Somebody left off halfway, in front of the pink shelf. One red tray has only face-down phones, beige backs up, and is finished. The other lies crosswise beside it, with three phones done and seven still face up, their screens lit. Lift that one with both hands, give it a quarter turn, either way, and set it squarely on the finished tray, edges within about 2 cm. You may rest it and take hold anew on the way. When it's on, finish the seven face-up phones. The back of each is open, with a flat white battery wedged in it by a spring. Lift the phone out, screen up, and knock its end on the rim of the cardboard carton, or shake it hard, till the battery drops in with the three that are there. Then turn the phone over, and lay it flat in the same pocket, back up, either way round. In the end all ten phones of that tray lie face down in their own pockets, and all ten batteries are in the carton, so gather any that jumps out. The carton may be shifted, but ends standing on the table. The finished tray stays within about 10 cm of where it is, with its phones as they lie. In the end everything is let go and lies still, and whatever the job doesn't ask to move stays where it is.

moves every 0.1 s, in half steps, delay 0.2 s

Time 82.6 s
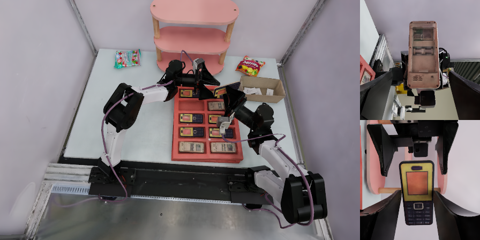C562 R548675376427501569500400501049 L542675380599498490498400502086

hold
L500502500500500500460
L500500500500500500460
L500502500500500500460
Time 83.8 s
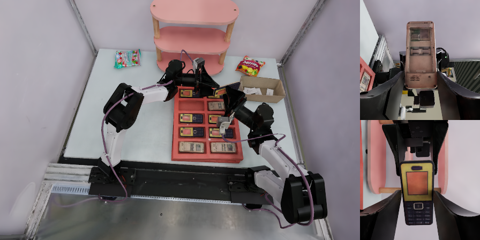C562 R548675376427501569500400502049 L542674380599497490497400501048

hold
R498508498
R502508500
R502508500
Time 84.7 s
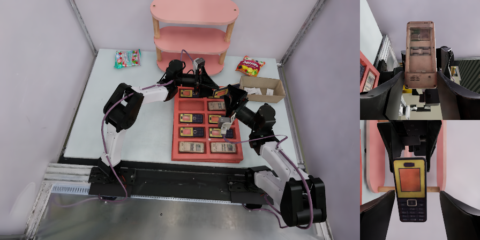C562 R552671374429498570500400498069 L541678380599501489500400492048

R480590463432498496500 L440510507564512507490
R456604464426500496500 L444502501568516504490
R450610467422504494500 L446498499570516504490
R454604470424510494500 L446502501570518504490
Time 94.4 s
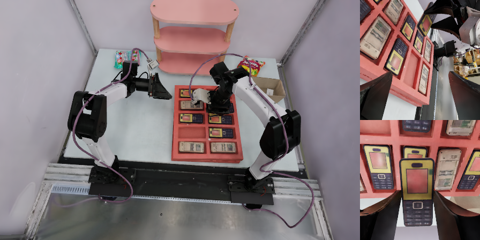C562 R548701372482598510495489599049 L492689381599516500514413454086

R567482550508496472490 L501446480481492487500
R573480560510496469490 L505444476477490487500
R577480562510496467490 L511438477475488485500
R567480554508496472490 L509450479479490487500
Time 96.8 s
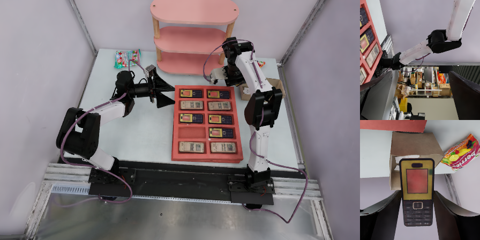C562 R579697413528593524480481596049 L496672371599501513501400502086

R550480529509502479490
R545480526509502481490
R543482518507502482490
R539480516507502484490
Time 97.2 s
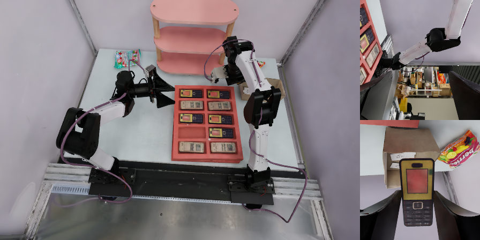C562 R581698416530592525479481596049 L496672371599501513501400502086

R537480514505502484490
R537482512505504484490
R537480512505504486490
R532482508505504486490
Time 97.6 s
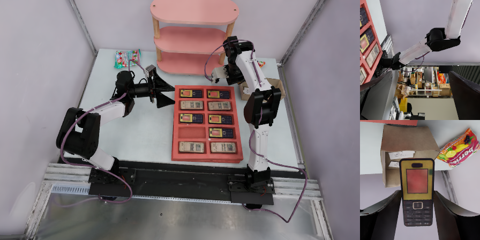C562 R582697416531592526478480596049 L496672371599501513501400502086

R524486507503502490490
R512490503504500494490
R502494504
R498496502
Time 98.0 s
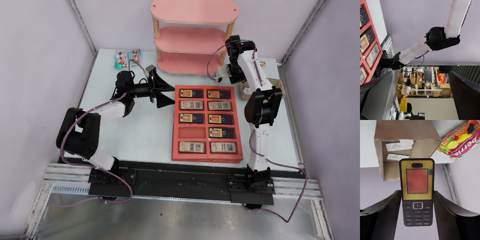C562 R586696417536589527478480596049 L496672371599501513501400502086

hold
hold
R498500496
R498500496
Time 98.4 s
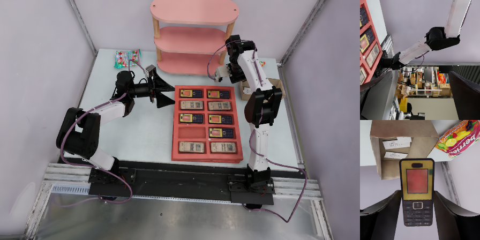C562 R586695418537589528478479595049 L496672371599501513501400502086

R498500496
R498500494
R498500496
R498498496
R498494498
R498494498
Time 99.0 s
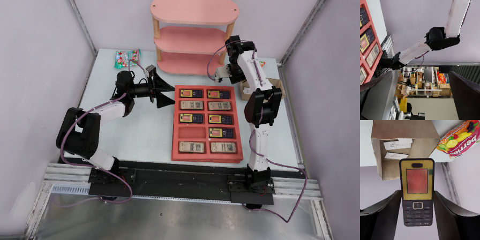C562 R586696418537589527478480595049 L496672371599501513501400502086

R498494498500504502490
R496494498498508502490
R498524498498506502490
R498560500498506502490
R500606498494504500490
R496608502
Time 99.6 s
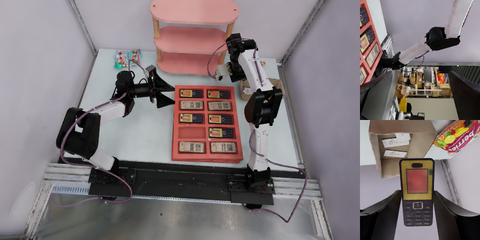C562 R587697417537589527479480596049 L496672371599501513501400502086

R495528514510504495490
R495458518515506489490
R499426514513508483490
R503464510509508483490
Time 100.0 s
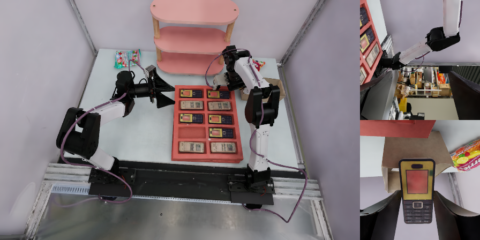C562 R587708416538589524480483596049 L496672371599501513501400503086

R500532500499504486490
R499592490491502490490
R500552494494502492490
R496482506
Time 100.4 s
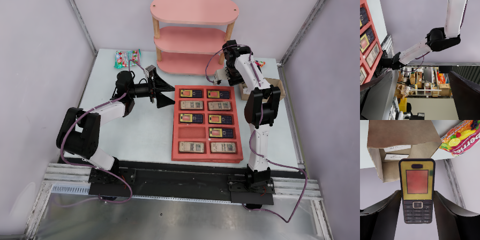C562 R588705417543586526481481596049 L496672371599501513501400503086

R496432508
R498430506
R493448490506494506490
R491472474507484512490
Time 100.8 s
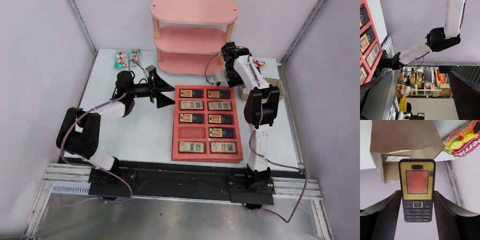C562 R587697419543585531481475595049 L496672371599501513501400503086

R480474461515476521490
R466448472532470530490
R453438483542466536490
R447446491544464538490
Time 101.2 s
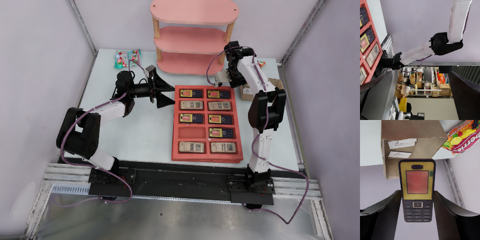C562 R586694411536587535475473593049 L496672371599501513501400503086

R445466491540462538490
R443476491538462538490
R443478489540464538490
R441470489542464538490
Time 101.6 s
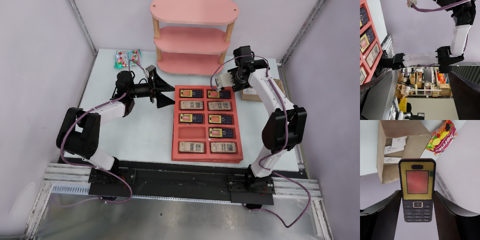C562 R580687403514583554468452582049 L496672371599501513501400503086

R439466489544462540490 L517500509
R437462489544462540490 L535500518500502500500
R437462489544462540490 L560498529
R435464487542462540490 L576484542504504498500
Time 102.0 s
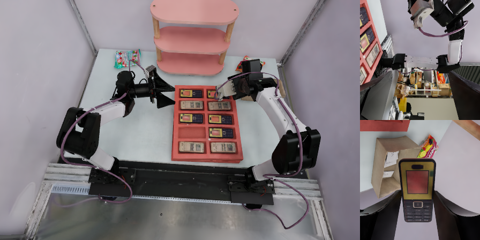C562 R575685396493573568467434567049 L498674371599502511502400505086

R433462486544460540490 L583472552508502496500
R433462482544460540490 L583470554510502495500
R431458480544458540490 L583472554508500496500
R431456478544458540490 L583474552506500496500
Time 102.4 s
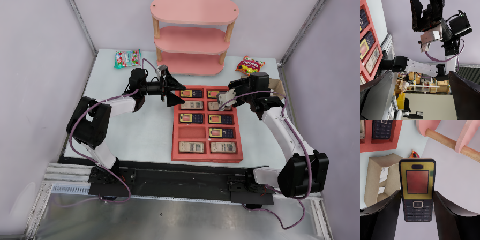C562 R568683389472558576471419551048 L510676376600503507503400505086

R431452478544458540490 L583474552506500496500
R430454474544458540490 L583476550
R428452470544458542490 L575476546504498496500
R430452468544458542490 L564476543502498496500
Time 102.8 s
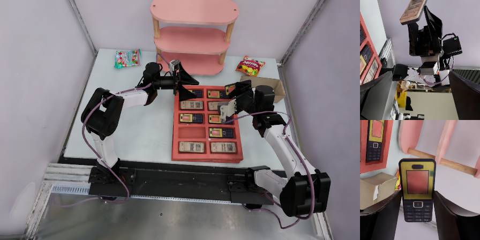C562 R561681383452538579478408531048 L523676383600502504502400504086

R428450466544458542490 L550474535
R428448466546458542490 L540474530502498496500
R445450477538468530490 L538474502504504496500
R461450486527478521490 L539474480504508496500
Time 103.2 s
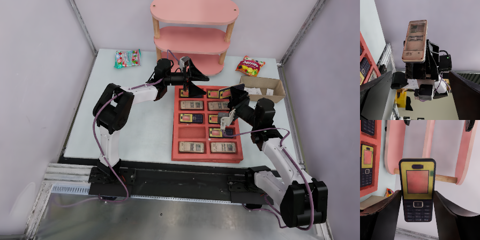C562 R554681378436516575491401513048 L532676387600502504502400505086

R472454496519484513490 L535474472504508496500
R476472497511486509490 L531472472504508496500
R480484499506488506490 L525472479504506496500
R482492499504490504490 L521472485506504496500
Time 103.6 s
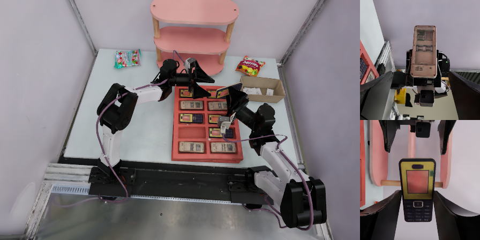C562 R551675376431503572498400502048 L537677383600503499503400505086

R486498501502492504490 L519472487506504496500
R490500501 L517470489506504496500
R496500500 L514470493506502494500
L514468495506502494500
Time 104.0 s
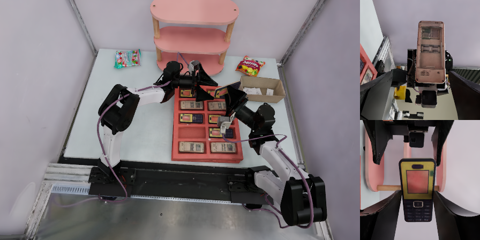C562 R549674376428500569500400500048 L540677379600503495504400506086

R500504500 L514470493506502494500
R500506500 L516470491508502494500
R500506500 L514470493508502494500
R502506500 L514470493508502494500
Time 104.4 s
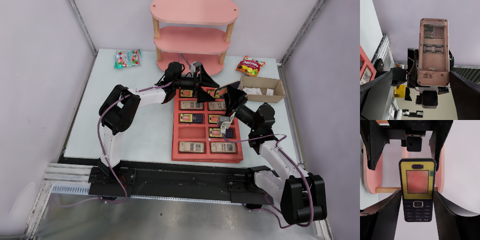C562 R549674376427499569500400499048 L541677378600503495504400506086

R502504502 L512470495508502494500
R504504502 L508468500508502494500
R504504502 L504468506508500494500
R502504502 L502470506508500494500
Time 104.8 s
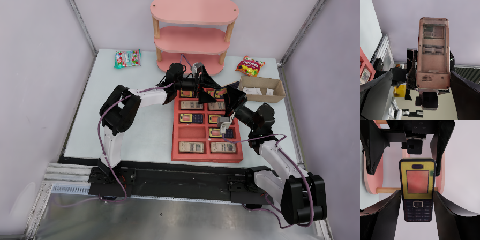C562 R548674376427499568500400500048 L542677376600503494504400506086

R502504502 L502472506506500494500
L500482504
L500490502
L500494502
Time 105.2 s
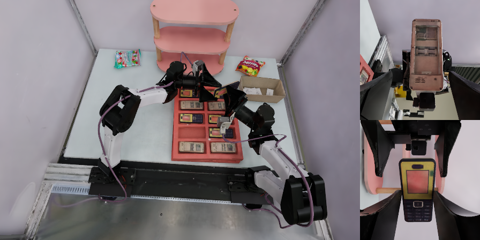C562 R548674376427500568500400500048 L543674377600502494502400503086

L500496500
L500496500
hold
hold
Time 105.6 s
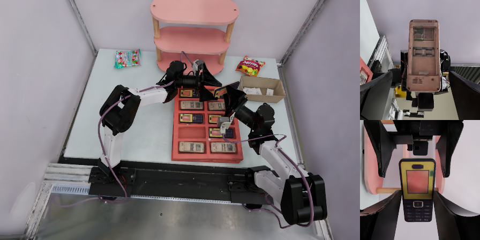C562 R548674376427500568500400500048 L543673377600501494501400503086

hold
hold
hold
hold
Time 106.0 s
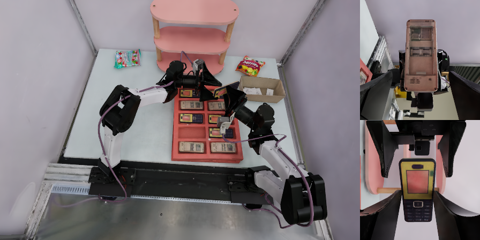C562 R548674376427500568500400500048 L543673377600501494501400503086

L500502500500500500460
L500502500500500500460
L500502500500500500460
L500502500500500502460
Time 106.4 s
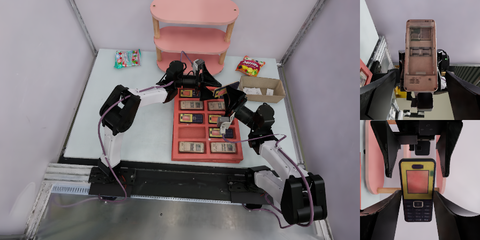C562 R548674376427500568500400500048 L543673377600500494501400503049

L500502500500500502460
L500502500500500502460
hold
hold
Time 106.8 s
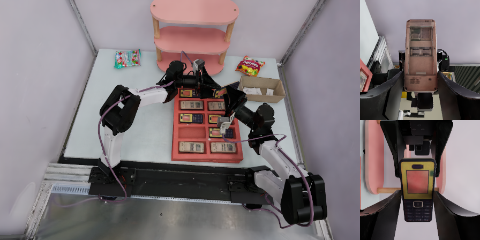C562 R548674376427500568500400500048 L543673377600500494501400503049

R500500500500500500520
R500500500500500500520
R500500500500500498520
hold
L500496500
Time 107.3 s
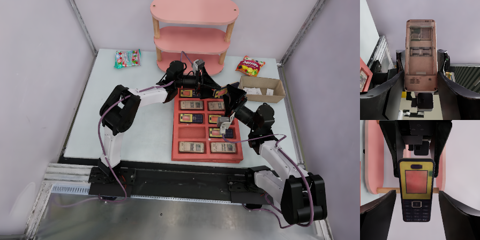C562 R548674376427500568500400500067 L543674377600502494502400504049

L500494500
L500494500
R515496487 L482500495516502501490
R531496472 L465508490530506504490
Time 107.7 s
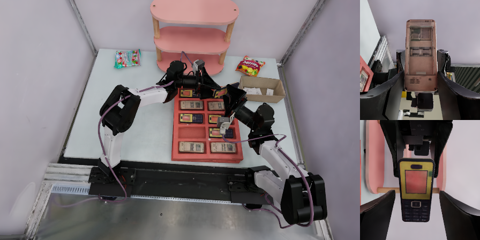C562 R548675376427501568499400501068 L543674377600502494502400503049

R555498471484500501500 L455518480544508506490
R571510476468498500500 L444520473550510507490
R548538503450494501500 L438522467555510509490
R517550525442490501500 L440526461555512509490
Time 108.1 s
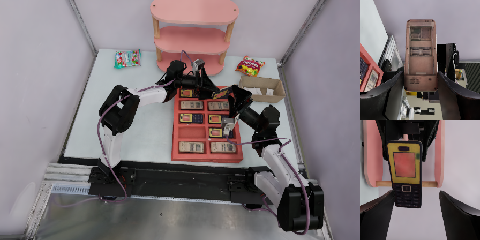C562 R558674374431503573499400504068 L540677376599506492505401488049

R472562538440488503500 L442534459555512511490
R448572543438490503500 L444544457553514513490
R434564542440494503500 L444550459551514513490
R436544542446500501500 L444550459551512513490
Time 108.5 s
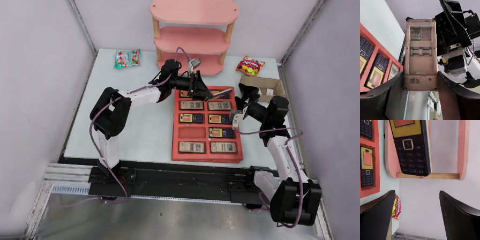C562 R559682380430523567499405532068 L534679372599512490507408461049

R442534547446506501500 L444552457551512513490
R443540549444508501500 L444550457553512513490
R440544545442510501500 L446550461553512511490
R438546543442510499500 L448552463553510513490
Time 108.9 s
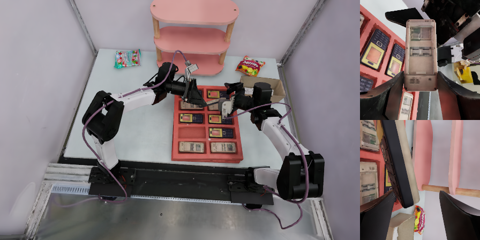C562 R549689387429541558497417555068 L527684367597520488509422438049

R434540540442510501500 L450556459551512513490
R430528546446510503500 L455560444549516515490
R429518550450510505500 L460564430545524516490
R425512556452512505500 L463562416543530514490
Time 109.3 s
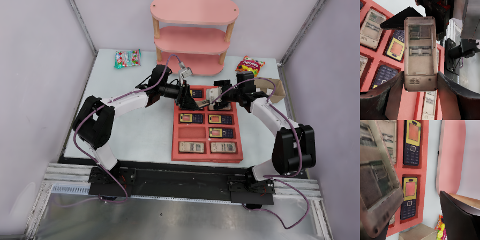C562 R539700392432560542496439579069 L520689370596529501517445418049

R425510562454512504490 L469562400539536514490
R424506570458516504490 L474560383537544512490
R426502580462518506491 L481560369535552512490
R444482579482520509500 L500546358518560505490
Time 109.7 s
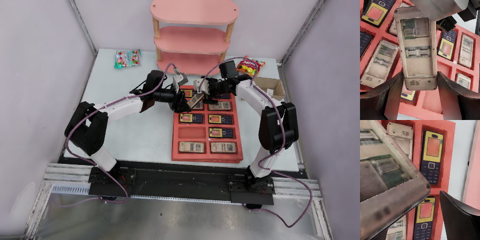C562 R528709393435573518492469595063 L511697374590539520532473409051

R462466574501520512500 L518534351502566500460
R478452571515520515500 L536520344488572493460
R478444575523518517507 L540516344481570491460
R476442579527516517500 L539516342479568491460
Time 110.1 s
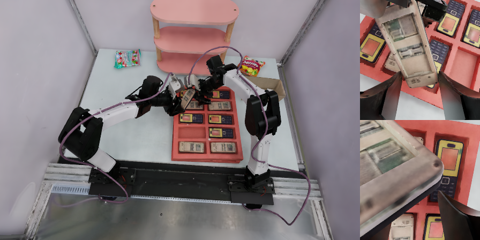C562 R524714393438579505493488599062 L506700376585543529536491407054

R476444581527516519500 L539516342477568491490
R476442581529514518500 L539516342475568491490
R476442581529514518500 L539516342475568489490
R476442581529514518500 L539516342475568489490
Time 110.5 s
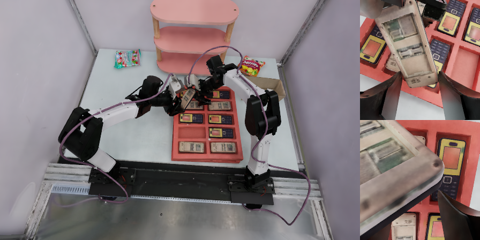C562 R524714393439579505494489599062 L506700376585543529536493407054

R476442581529514518500 L539516342475568489490
R476444581529514518500 L539516342475566489490
R476442581529514518500 L539516342475568489490
R476442581529514518500 L539516342475568489490
R500500500500500500500 L500500500500500500490
hold
L504500494
L507500488
L507500488
L507500488
